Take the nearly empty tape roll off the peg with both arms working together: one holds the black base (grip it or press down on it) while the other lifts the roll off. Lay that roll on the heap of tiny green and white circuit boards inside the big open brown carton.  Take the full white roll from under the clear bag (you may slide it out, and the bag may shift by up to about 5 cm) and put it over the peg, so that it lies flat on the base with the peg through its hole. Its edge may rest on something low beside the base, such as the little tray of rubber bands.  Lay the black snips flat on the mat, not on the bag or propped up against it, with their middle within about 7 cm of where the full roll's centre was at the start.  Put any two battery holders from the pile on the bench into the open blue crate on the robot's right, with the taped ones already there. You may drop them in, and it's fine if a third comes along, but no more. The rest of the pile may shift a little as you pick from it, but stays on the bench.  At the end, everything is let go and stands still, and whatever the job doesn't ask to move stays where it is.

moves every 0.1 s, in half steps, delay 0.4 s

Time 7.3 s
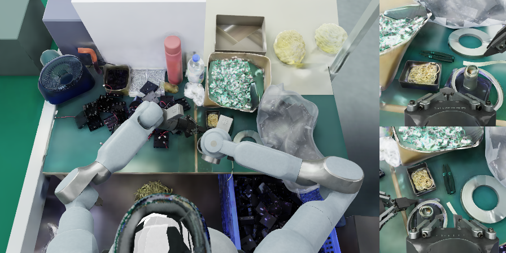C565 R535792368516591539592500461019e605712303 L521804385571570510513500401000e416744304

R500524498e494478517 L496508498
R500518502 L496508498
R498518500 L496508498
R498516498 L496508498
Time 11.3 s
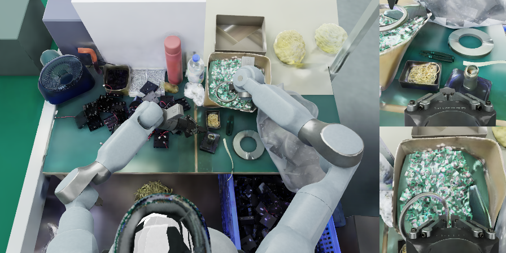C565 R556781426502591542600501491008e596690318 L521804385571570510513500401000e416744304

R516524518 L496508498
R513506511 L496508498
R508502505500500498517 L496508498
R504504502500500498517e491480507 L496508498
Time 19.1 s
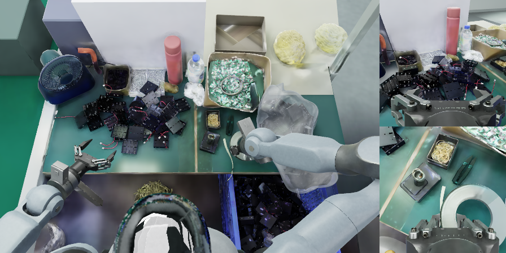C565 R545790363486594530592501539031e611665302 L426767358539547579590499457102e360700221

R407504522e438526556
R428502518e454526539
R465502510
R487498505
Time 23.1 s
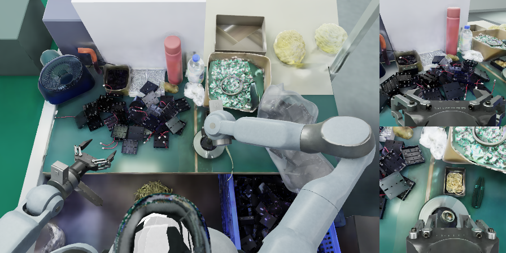C565 R530785378499594534600500502042e600674315 L426767358539547579590499457102e360700221

R513532509500510500500
R504510502
hold
hold
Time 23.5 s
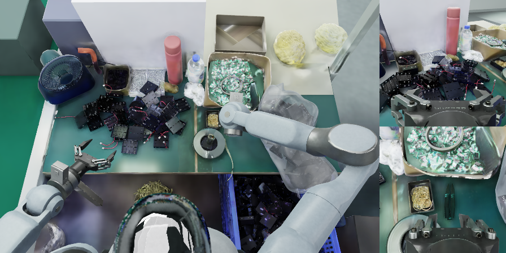C565 R544793386507594534598500481042e603679313 L426767358539547579590499457102e360700221

hold
R508516523
R512530541
R514526536
R512526523
R506528517e494528503
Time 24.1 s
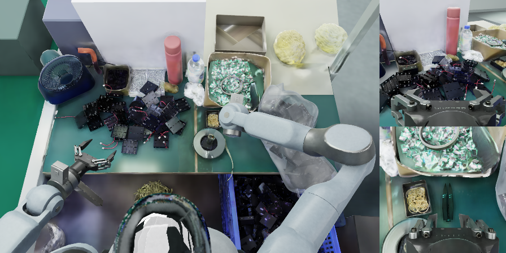C565 R544795388506594534598500480042e602682314 L426767358539547579590499457102e360700221

R507530513e494530501
R505524511
R501516510
R499512506
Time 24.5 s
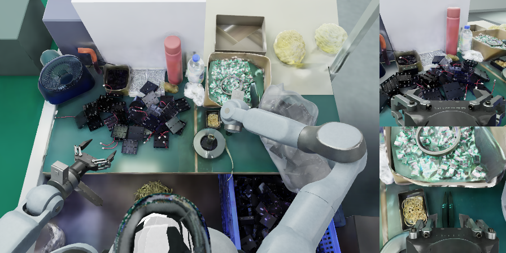C565 R546801394507594534598500480042e599685316 L426767358539547579590499457102e360700221

R500512502
R500514500
R500516500
R500510500
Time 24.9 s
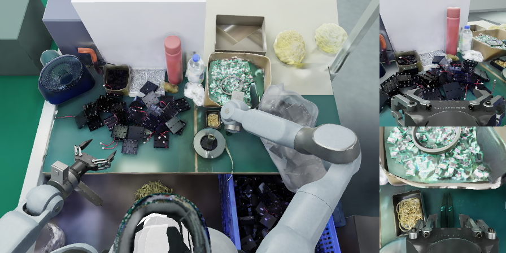C565 R547804395507594534598500480042e598688317 L426767358539547579590499457102e360700221

R502506500
R500506500
R500506500500498500460
R500504500500498500460
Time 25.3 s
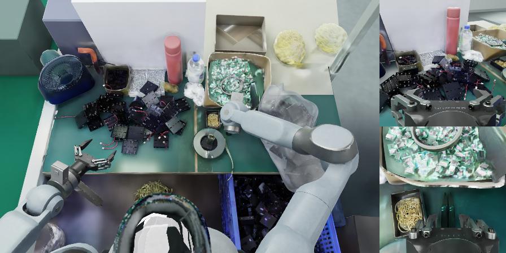C565 R547807395507594534598500480042e597690317 L426767358539547579590499457102e360700221

R502502500500500500470
R502502498500500500473
R502500500500500500473
R502500500500500500473
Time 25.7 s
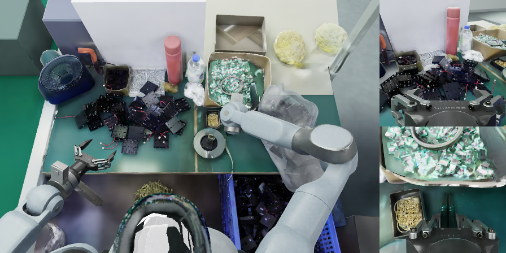C565 R547808396507594534598500481028e597690317 L426767358539547579590499457102e360700221

R509482489
R516464480
R524446466500498500490
R527440453498492500490
R544454430498490500490
R553468415500488500490e580488412
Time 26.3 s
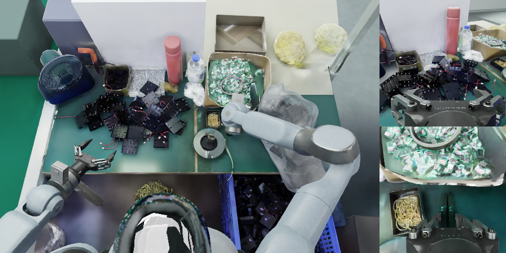C565 R549805394507594534598500480028e601688314 L426767358539547579590499457102e360700221

R552500411500488502490e570504413
R540522422500488502490
R522546446498490502490
R509558473498492502490
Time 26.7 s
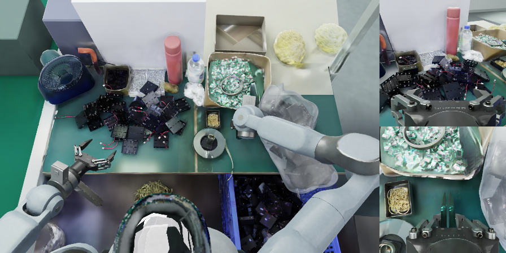C565 R559795381506594534599499486028e612683304 L426767358539547579590499457102e360700221

R503546490
R504530496
R498514502
R500508502e500514500
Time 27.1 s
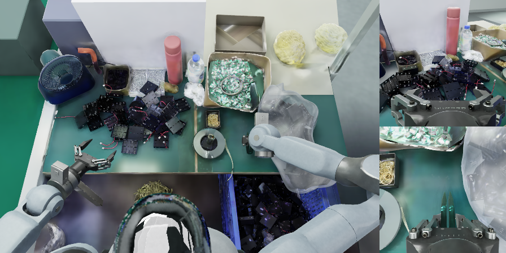C565 R564803371501594535600501494028e620684294 L426767358539547579590499457102e360700221

R498504502500500500519e500512498
R500502502500500500519
R504500502500500498516
R502498502500500500506
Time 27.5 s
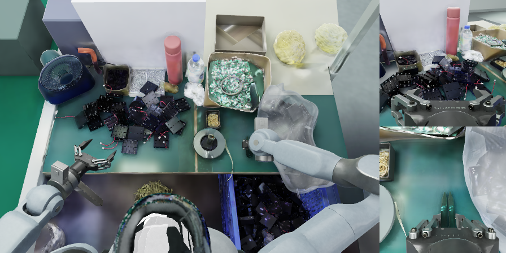C565 R565807370502594534600500494028e619686294 L426767358539547579590499457102e360700221

hold
hold
hold
hold
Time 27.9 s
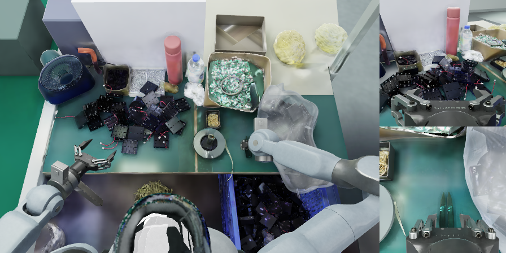C565 R565808370502594534600500494045e619687294 L426767358539547579590499457102e360700221

hold
R498470500500494500500
R494440499500488500500
R475406507502476500500
R459388510504468500500
R423404520504466502534
R395432523502464502534
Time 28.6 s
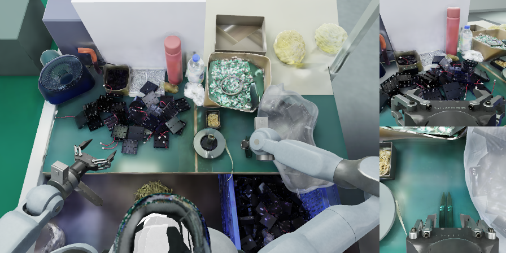C565 R565802370500594533600500498046e620685292 L426767358539547579590499457102e360700221

R375466525502464502523
R374486529504468500507
R376500527502470500500
R376502527500472500500e423484582
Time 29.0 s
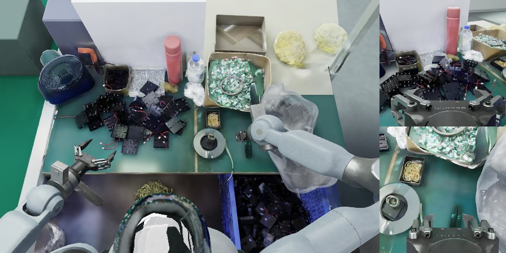C565 R551784373492594533597501523072e619679294 L426767358539547579590499457102e360700221

R378502529500472500500e415478579
R378498533502470500500
R384500534502472498500
R380500532502472500500
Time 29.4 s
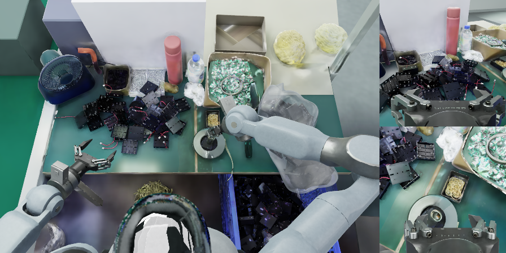C565 R525782379483593532590501544078e607678309 L426767358539547579590499457102e360700221

R376500531502472500500e398488556
R380502532502472500500e388478550
R382500536502472498500
R385502538502474498500
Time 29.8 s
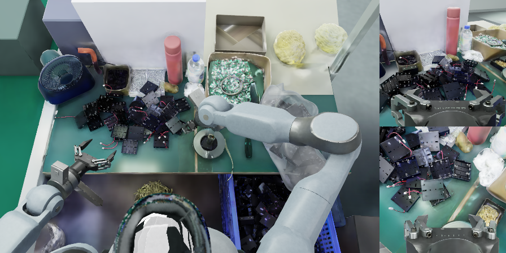C565 R499782385476593528578501563078e588675323 L426767358539547579590499457102e360700221

R412518533502478500500
R443534528502482498500e418500513
R480528518502492498500e451496507
R495506508
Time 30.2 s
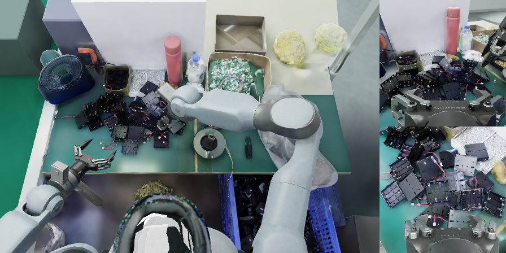C565 R473782390470593522563501578078e567674331 L426767358539547579590499457102e360700221

R503498506
hold
hold
hold
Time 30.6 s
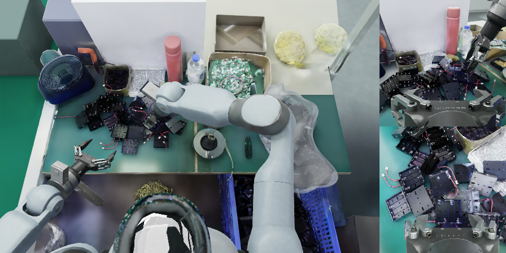C565 R465786394469593521556500583078e555674334 L426767358539547579590499457102e360700221

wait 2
R494520499500502500500
R490536501
R492534497
R496526502
R496524504e478502502
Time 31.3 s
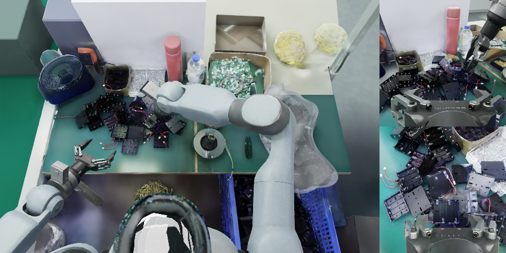C565 R465787395469592522557499582078e554674334 L426767358539547579590499457102e360700221

R494526499e476500501
R498516502
R498512504
R498516500
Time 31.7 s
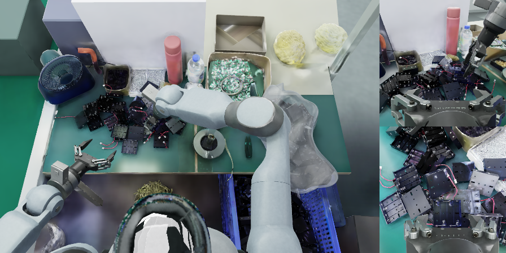C565 R464794394469593522558500582078e552677334 L426767358539547579590499457102e360700221

R496516498
R498514500
R498512500
R498510500
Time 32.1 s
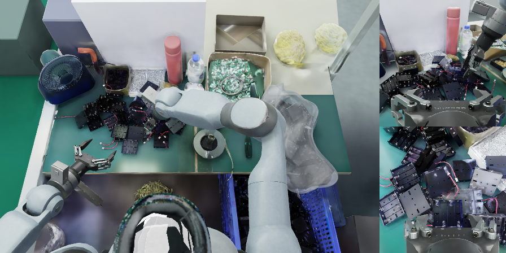C565 R463797395469593522558500582078e549678334 L426767358539547579590499457102e360700221

R498506500500500500460
R498504500500500500460
R498502500500500500460e492494501
R498502498500500500460e492494501
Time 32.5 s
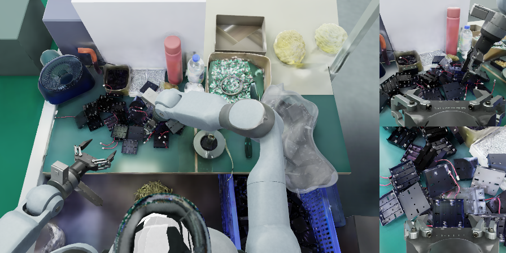C565 R463799395469593522558500582078e548680334 L426767358539547579590499457102e360700221

R498502498500500500460
R498502498498500500460
hold
hold
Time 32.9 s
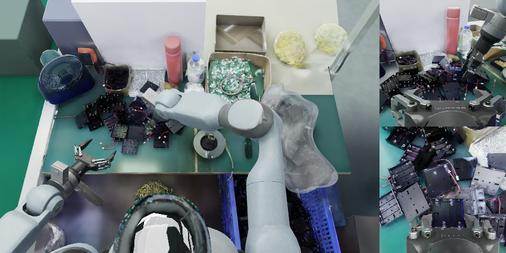C565 R463799395469593522558500582062e548680334 L426767358539547579590499457102e360700221

hold
hold
R500474496
R501448494
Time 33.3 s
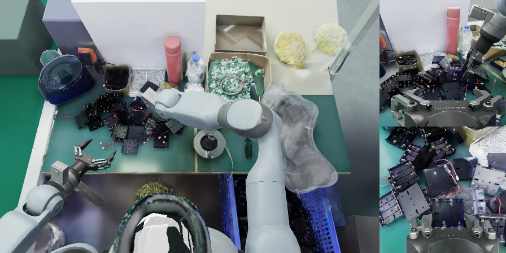C565 R463799395469593522558500581062e548678334 L426767358539547579590499457102e360700221

R522446462502506500490
R544462426502512500490
R571488403498512502490
R586496413500512502490
R601502422500512500490
R599502420498512502490
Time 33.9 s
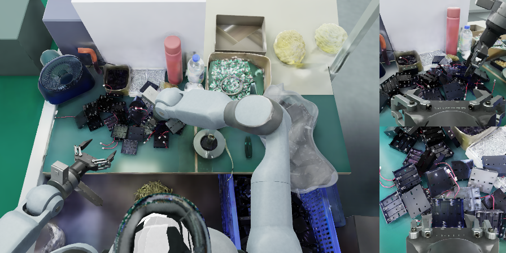C565 R469791388471593524562499578062e556672333 L426767358539547579590499457102e360700221

R599500422498514502490
R601500424500514500490
R597500422500514502490
R599500424500514502490
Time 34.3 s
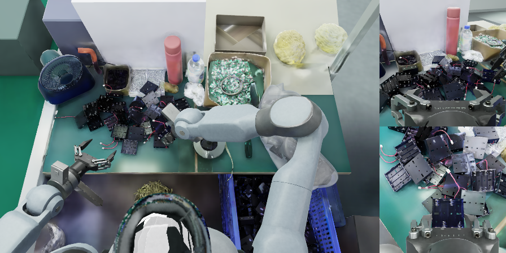C565 R488791373473592528570499572062e576668327 L426767358539547579590499457102e360700221

R601500424500514500490
R598500426500512500490e599514416
R596500426500514502490e603522402
R599504424498516502490
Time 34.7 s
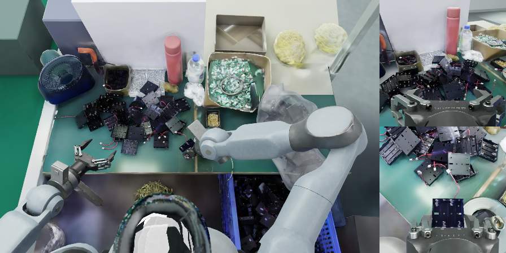C565 R509792358475592531577499563062e596667316 L426767358539547579590499457102e360700221

R597502424500514502490
R598500430502514502490
R596514430500516502490e574534349
R597524436500518502490e559544339
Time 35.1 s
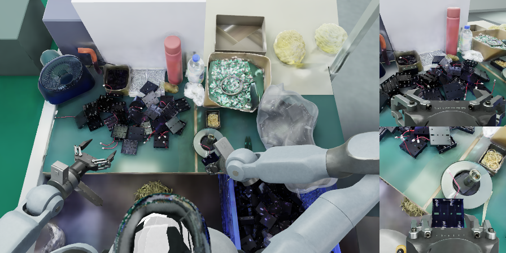C565 R530792343479592533583499555062e615669297 L426767358539547579590499457102e360700221

R592550443500520502490
R587568457500520502490
R577592474498520500490
R572606486498520500490
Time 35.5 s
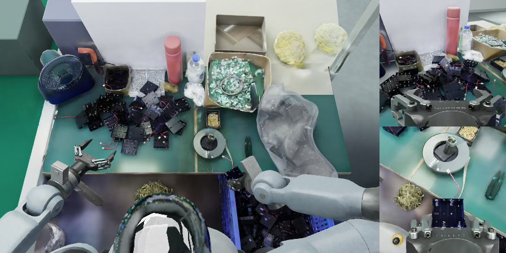C565 R551795330482591537589499546062e628673273 L426767358539547579590499457102e360700221

R561614494498514498490e484532575
R557620498498514498490e478550576
R540596504500512498490
R534574502500510498490
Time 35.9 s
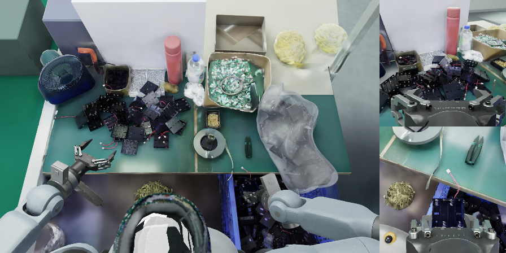C565 R565811324485590540594501533062e631679265 L426767358539547579590499457102e360700221

R520540504
R512516503
R503504506500500500522
R503502506500500500522
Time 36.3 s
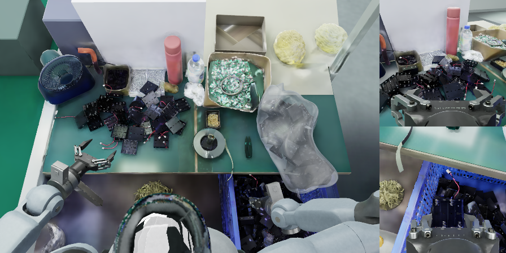C565 R573831324489591541597501525062e627686277 L426767358539547579590499457102e360700221

R503500506500500500519
R502500504500500500507
R502500504
R504498504
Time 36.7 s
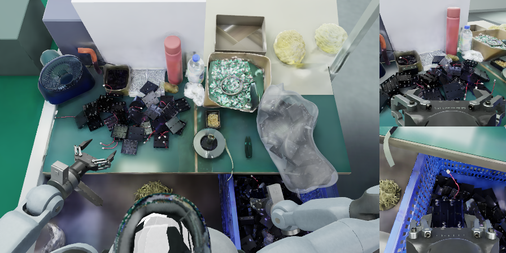C565 R574833324489591541597500524076e626688280 L426767358539547579590499457102e360700221

R502498504
hold
hold
hold
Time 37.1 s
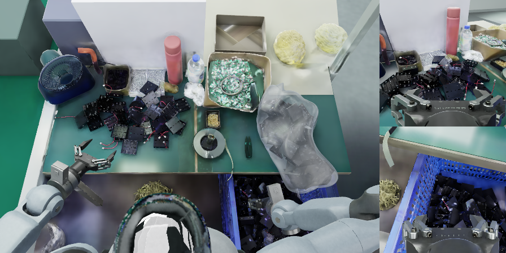C565 R574834324489591540597501525083e626687280 L426767358539547579590499457102e360700221

hold
R492470499500502500500
R482438496498504500500
R465402492496504502500
R454380493496506502500
R442372500498506502500
R433372505498504504500e514494429
